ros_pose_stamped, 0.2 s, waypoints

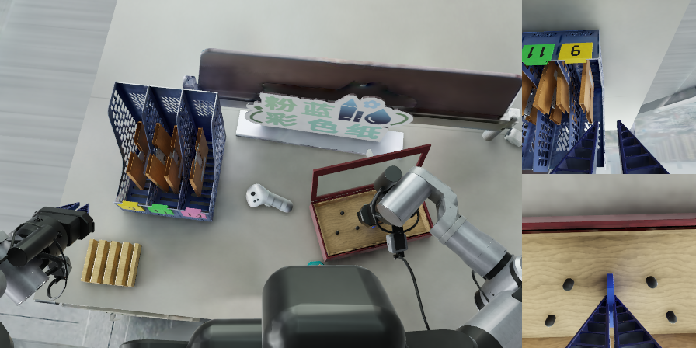R 357 -248 52, 0 1 -100, -21 98 1, 6. L 352 454 242, 55 -8 -83, 14 99 0, 21. Camera 71 49 1255, 33 0 -94, -2 -100 0
right_pose: {position: {x: 0.3570, y: -0.2479, z: 0.0517}, orientation: {x: -0.107, y: 0.994, z: 0.003, w: 0.001}}
right_gripper: {position: 0.0060}
left_pose: {position: {x: 0.3524, y: 0.4536, z: 0.2418}, orientation: {x: 0.069, y: 0.955, z: -0.020, w: 0.288}}
left_gripper: {position: 0.0214}

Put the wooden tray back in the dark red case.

right_pose: {position: {x: 0.3560, y: -0.2490, z: 0.0495}, orientation: {x: -0.106, y: 0.994, z: 0.003, w: 0.000}}
right_gripper: {position: 0.0000}
left_pose: {position: {x: 0.3525, y: 0.4536, z: 0.2419}, orientation: {x: 0.070, y: 0.955, z: -0.020, w: 0.287}}
left_gripper: {position: 0.0220}
